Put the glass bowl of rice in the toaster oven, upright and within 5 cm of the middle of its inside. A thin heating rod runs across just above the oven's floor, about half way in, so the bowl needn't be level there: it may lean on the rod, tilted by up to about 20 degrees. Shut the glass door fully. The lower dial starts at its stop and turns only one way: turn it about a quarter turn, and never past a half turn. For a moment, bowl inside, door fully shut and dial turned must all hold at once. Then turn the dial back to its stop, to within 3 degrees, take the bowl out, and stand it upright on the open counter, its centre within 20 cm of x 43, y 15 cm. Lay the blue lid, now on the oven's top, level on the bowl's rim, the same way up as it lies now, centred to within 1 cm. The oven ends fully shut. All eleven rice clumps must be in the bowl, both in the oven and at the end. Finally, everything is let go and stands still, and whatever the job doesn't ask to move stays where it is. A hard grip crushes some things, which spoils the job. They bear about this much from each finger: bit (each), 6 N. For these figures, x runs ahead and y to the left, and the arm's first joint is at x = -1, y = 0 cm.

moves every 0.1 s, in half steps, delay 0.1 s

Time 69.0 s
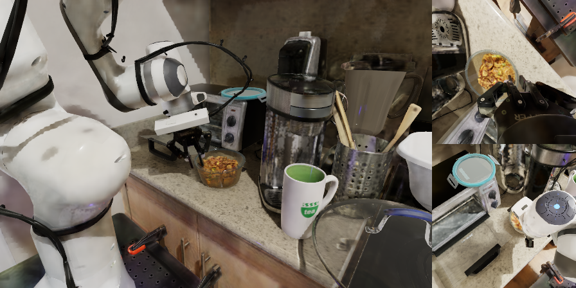C523 R486589416523597501403523495031e439452328

R485420518501498492500
R483408541504494484500
R488410568504492472500
R494420587503494463500
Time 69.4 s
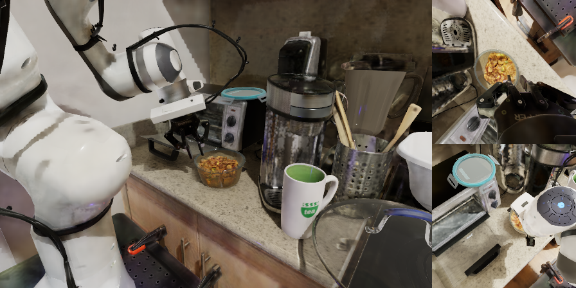C523 R485577419531595502405531495031e434453323

R503430603503494456500
R511436610504496455500
R512442617504496455500
R513448622503496456500
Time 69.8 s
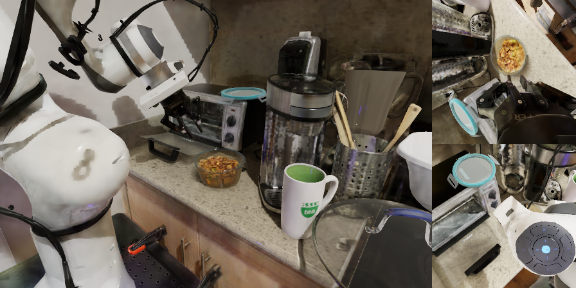C523 R486566430553585506416553493031e431453325

R511456621502498460500
R509464620503498463500
R505478602501500473500
R505486602501502475519
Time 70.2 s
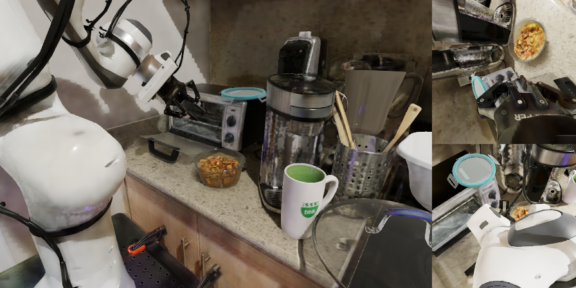C523 R488556444573568509433574492031e434453334

R506486605501502473519
R502494592502502477516
R502500599502504477525
R503502603501506473518
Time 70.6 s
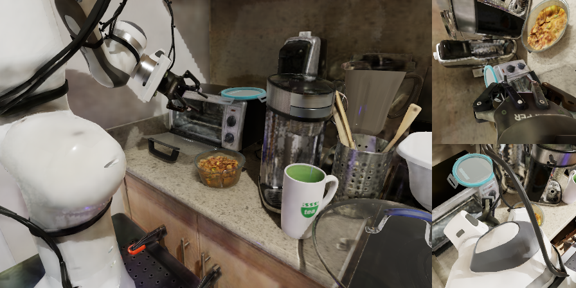C523 R490549456585551509449586495052e441454347

R499508591501506479516
R508518590500506483520
R523522587500506483512
R550528574498504487511
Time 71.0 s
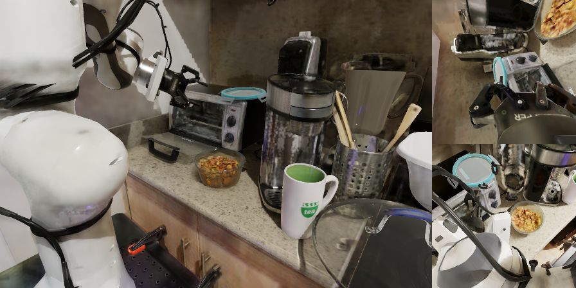C523 R492545465592538509462592498074e448458358

R570538560496504494500
R563542542
R561542531495502502500
R551540525494500504500
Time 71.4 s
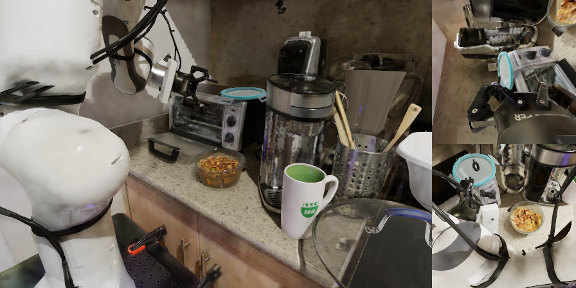C523 R504546472595531507468595500081e454462365

R545540523496498505500
R539542523495498507500
R532542522495498509500
R520548522495498509500
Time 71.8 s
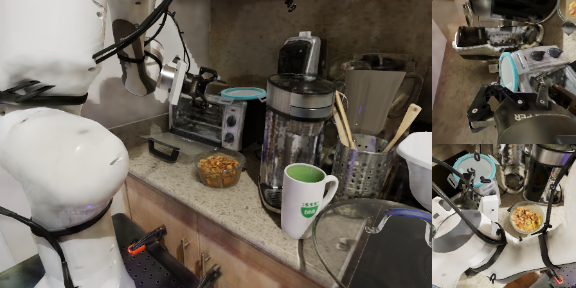C523 R510546472595530506470595500081e456463367

R509552522495496509500
R503556522495496509500
R499558521495496509500
R499558521497496508500
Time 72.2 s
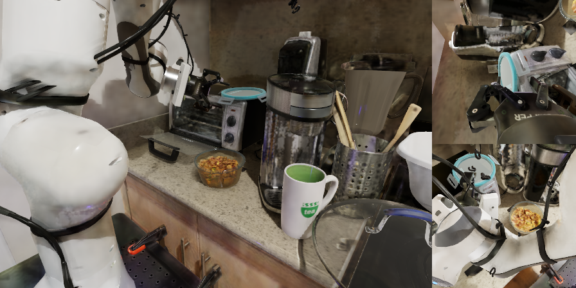C523 R512549473595531505469595500081e458464368

R501556520497496508500
R499550519497496508500
R499546519495498507500
R498540518495498507500
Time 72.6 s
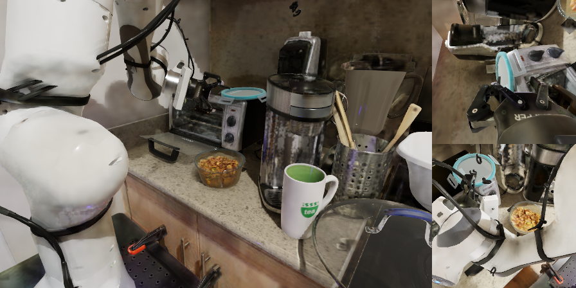C523 R512551473595531506469595500081e458464369

R498538518495498507500
R496536518495498507500
R496536516495498507500
R496532516495498507500
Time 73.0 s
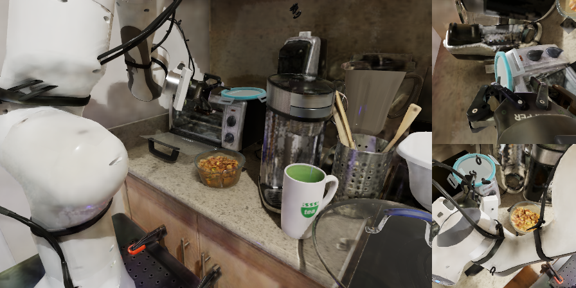C523 R512553474595532506468595499081e459465370

R498522512496498505500
R497510508
R497508503
R496508501
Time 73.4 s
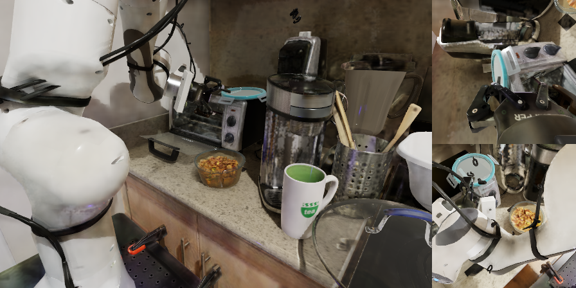C523 R512555475594533506467594499081e459466371

R496508499
R497508497
R497508497
R497508497
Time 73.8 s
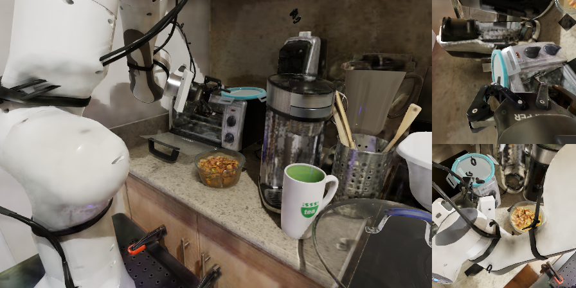C523 R512555475594533506467594498081e459466372

R497508497
R497508497
R497508497
R497508497
R484508496
R476508496
R468508495
R470508493
R472508490
R474508489
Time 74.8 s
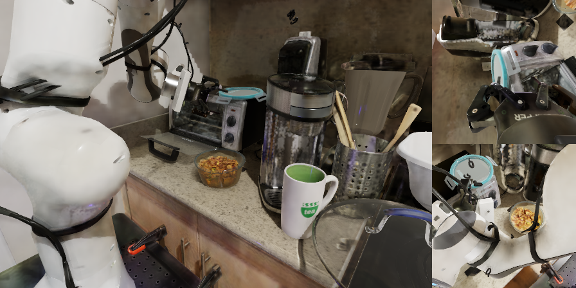C523 R510555476594533507467594497081e459466372

R473508486
R471508485
R470508483
R475508482
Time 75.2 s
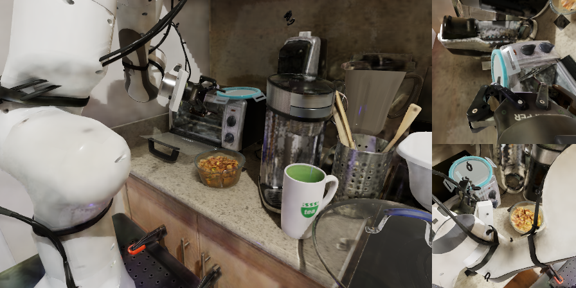C523 R507555477594534508466594497081e458466372

R481508482
R485508482
R487506483
R489506483
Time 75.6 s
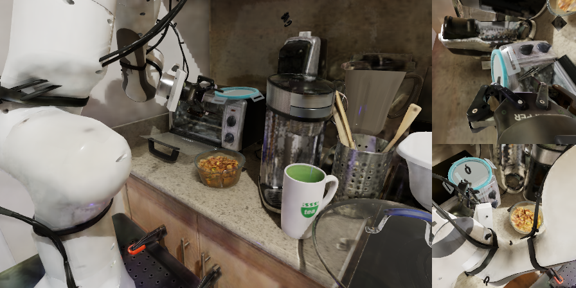C523 R506555476594534507466594497081e457466372

R491506484
R495506485
R497506486
R498506487
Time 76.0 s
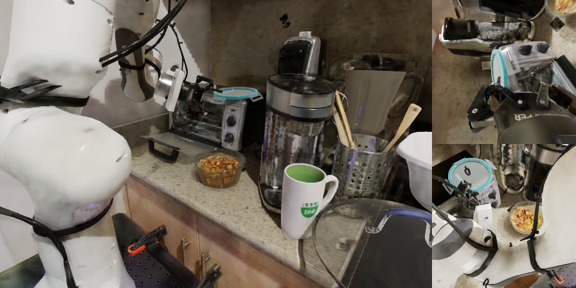C523 R505555476594534507466594497081e457466372

R498506487
R498506487
R498506487
R498506487
R498506487
R498506487
R498506487
R498494487
R498482487
R498468487
R500456487
R491452488503492491500
R484446492507482481500
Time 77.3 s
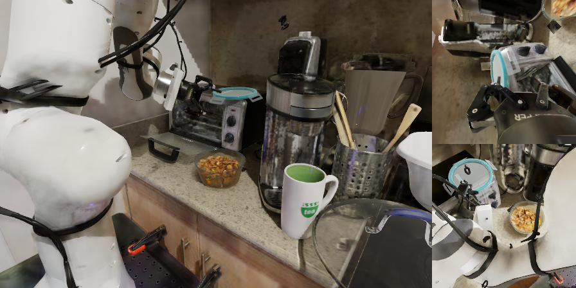C523 R503555475593536506464593497081e456465371

R484444490508472471500
R490442488513466464500
R504444484516464463489
R518446481517464464489
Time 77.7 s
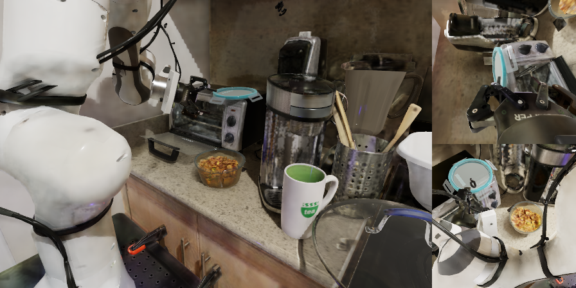C523 R500554475594526519474596494079e454463368

R528448481517466466484
R533448480515468469492
R530450481514472473493
R528456482513474477492
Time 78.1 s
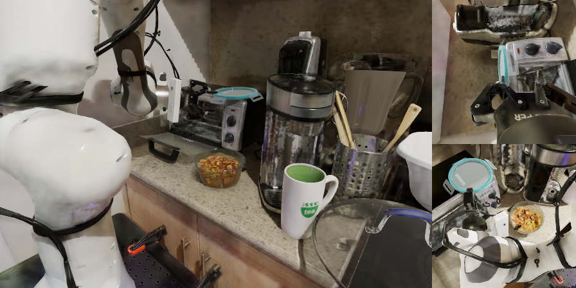C523 R502552474593513534488599495062e453461364

R527456484513474477493
R524456487513474477495
R519462488511480483500
R514462490509486488500
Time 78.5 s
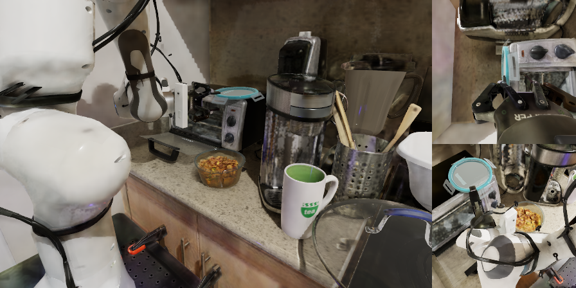C523 R505552472590504544497600497055e453460362

R509462493509492493500
R508462496509494493500
R507462498508494495500
R507462498508494495500
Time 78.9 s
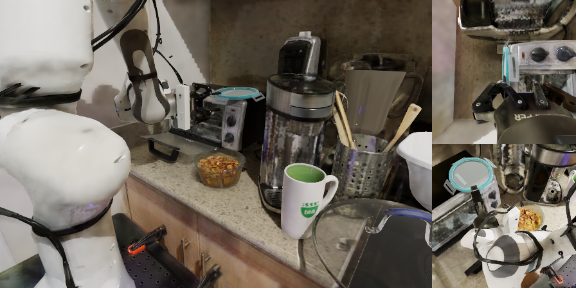C523 R505551472589503545497600498055e452459361

R507464498507494494500
R505474498504496495500
R503484499
R500494500
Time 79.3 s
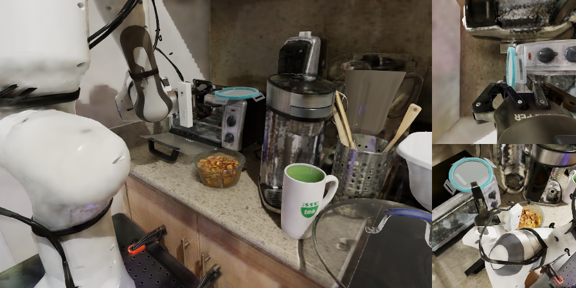C523 R506547471588500547500600500055e451458359

hold
R501504504
R501506504
R501506504
R501506503
R501506503
R501506503
R501504503
R501504503
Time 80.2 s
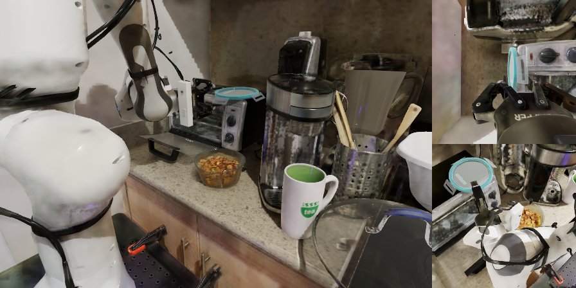C523 R506546471588500548500600500055e451458358

hold
hold
R501498504
R501498504
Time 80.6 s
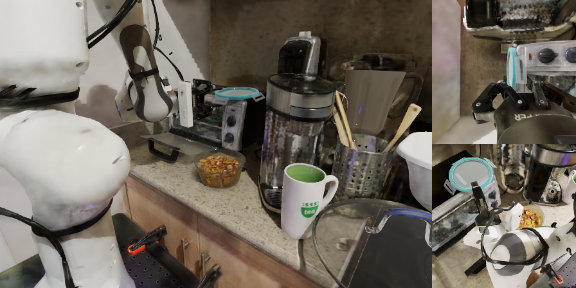C523 R506547471588500548500600500055e451458358

R501498504
R501498504502500501460
R501498503502500501460
R499500502500500500460
R500500500500500500460
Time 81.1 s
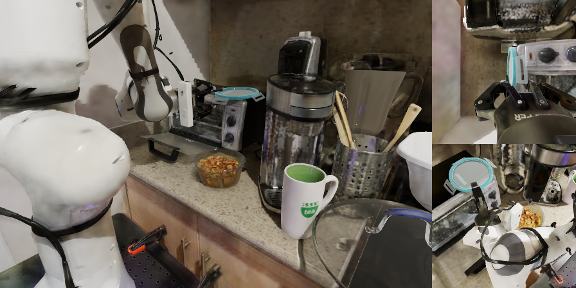C523 R506547472588500548500600501033e451458359

R500500500500500500467
R500500500500500500476
R500500500500500500481
R500500500500500500481
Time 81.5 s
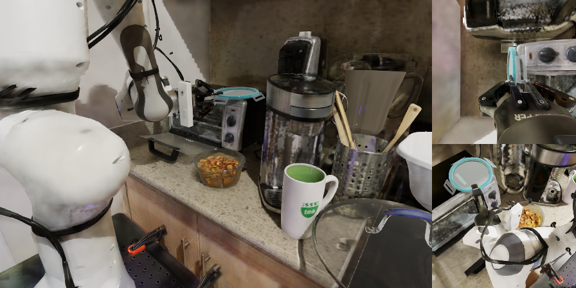C523 R506547472588500548500600501019e451458358

R500500500500500500482
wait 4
R494478498
R491456495
R464452481500502500490
R439452463498506499490
R431462456496506499490
R417472442495506496490
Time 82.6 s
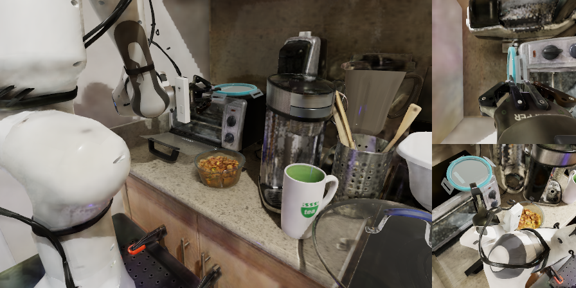C523 R501543471588501547498600502019e448457356

R415478430496508494490
R417480423496510494490
R423484412496514494490
R431488402496518492490
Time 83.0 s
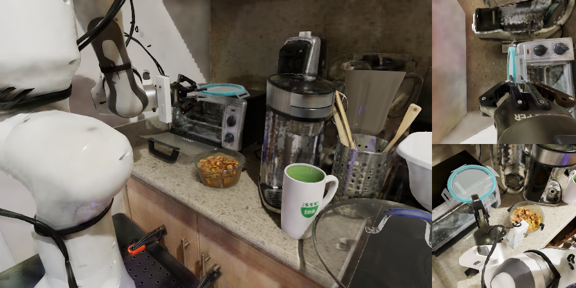C523 R489542465590502544497600502019e443456352

R446488408496518492490
R464496400496520492490
R478502392496524494490
R487506391496526494490
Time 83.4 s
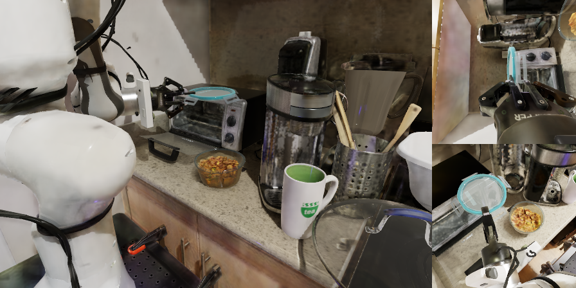C523 R482544454593502536497600501019e440455350

R492510388498526493490
R494516387500526494490
R497520386500526494490
R497532390499526496490
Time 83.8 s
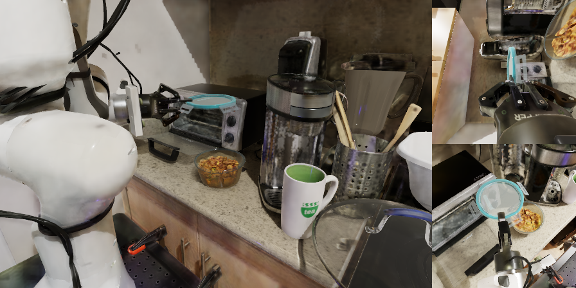C523 R481547442597502525498600501019e438455350

R495542396499524496490
R496546407499522496490
R494534428499516496490
R495530438499514496490
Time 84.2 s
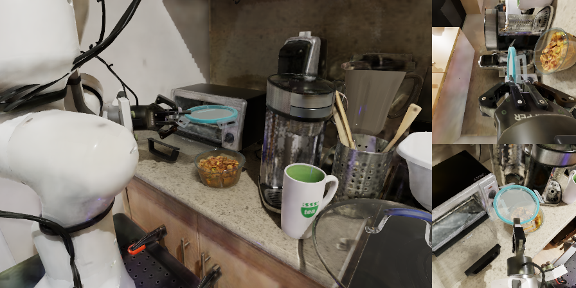C523 R481555429599502514498600501019e439456354

R495524445500512494490
R496522447498512493490
R495518449498510493490
R496514454498510495490
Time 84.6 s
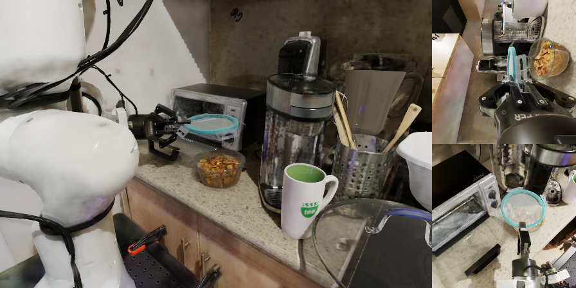C523 R481560424599502510498600501019e441458359

R496510458499508496490
R495504462499508496490
R495502462500508494490
R495500462500508494490
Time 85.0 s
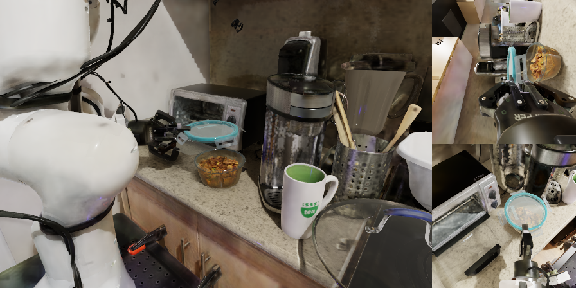C523 R481563422600502508498600501019e442459362

R497500463500506494490
R497496467498506495490
R498492471498506493490
R497488473498504493490
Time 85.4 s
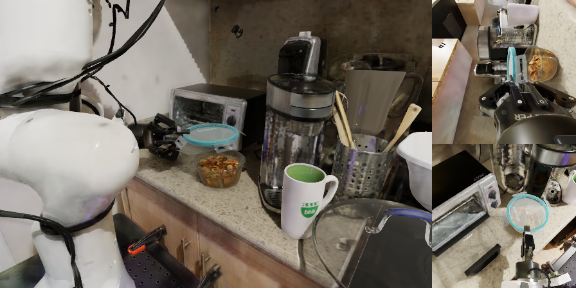C523 R481565420600502507498600501019e442460364

R498486476500504494490
R498486476500504494490
R498484476500504494490
R497488480
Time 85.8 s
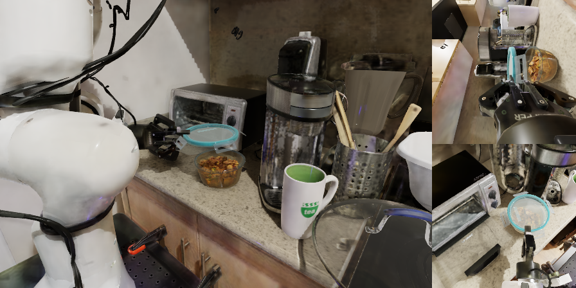C523 R481565419600501506499600501019e442460364

R498492487
R501494492
R501494496
R503496499
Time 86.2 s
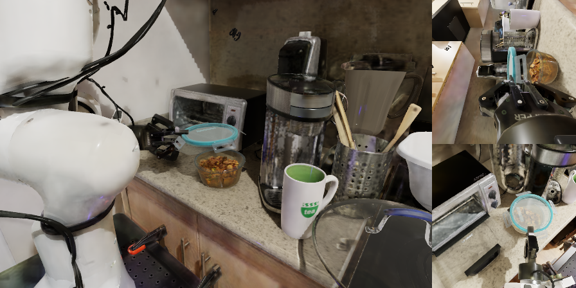C523 R480564417600499505501600501019e441460364

R502496501
R502496501
hold
hold
hold
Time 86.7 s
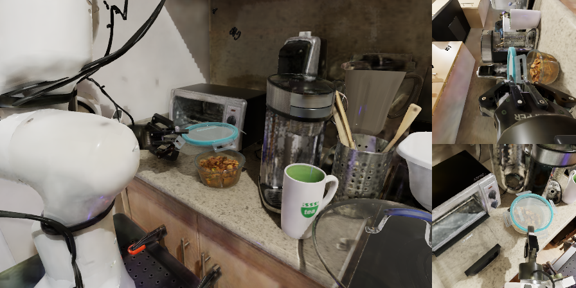C523 R480563417600499505501600501019e441460364

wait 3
R499532502
R499554504
R497572503
R495574509
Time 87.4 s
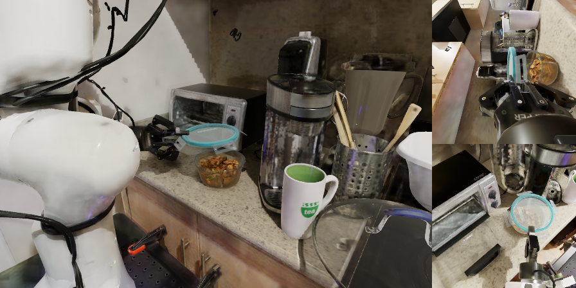C523 R481565416600499505501600501019e442461365

R495568515
R497558520
R497548520
R497542520
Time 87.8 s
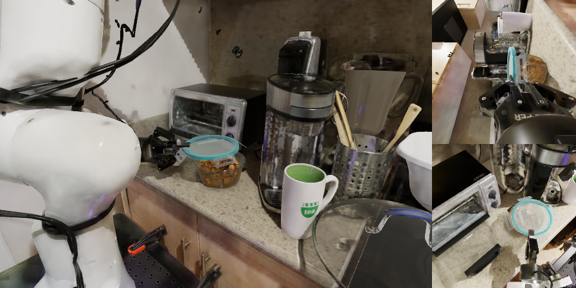C523 R481574415600501505499600500019e444465373

R497536520
R497532520
R495530519
R496530518
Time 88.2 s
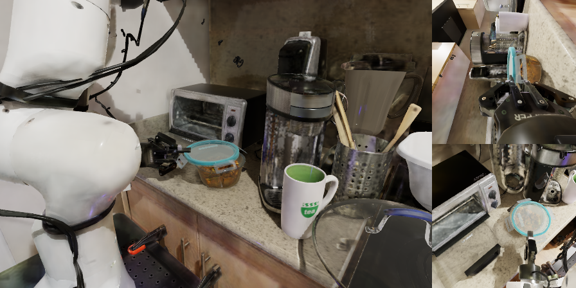C523 R481578415600501504499600500019e445468378

R496526518
R496520518
R496516518
R496512518
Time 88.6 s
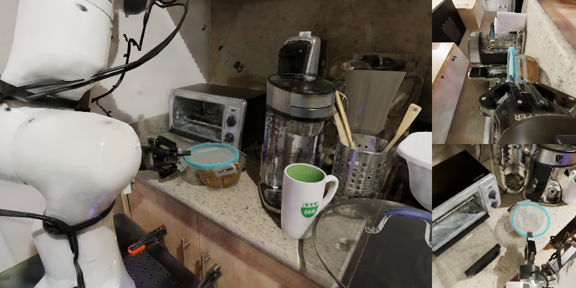C523 R481580415600501504499600500019e446470380

R496510518
R496510516
R498508510
R499506504
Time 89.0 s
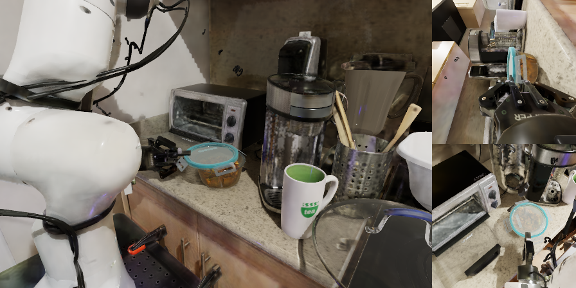C523 R481581417600499505500600501019e446472382

hold
hold
hold
hold
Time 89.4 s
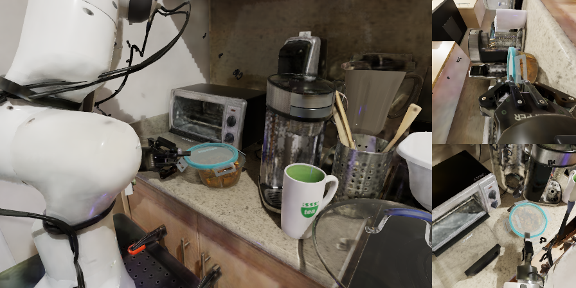C523 R481581417600499505501600501019e446473383

R500500500499500502516
R500500500499500502516
R500500500499500502516
R500500500499500502508
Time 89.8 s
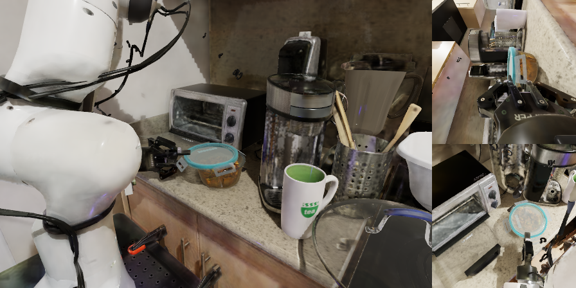C523 R481581417600499505501600501035e446473383

R473500499
R444500496
R433496492
R428492488
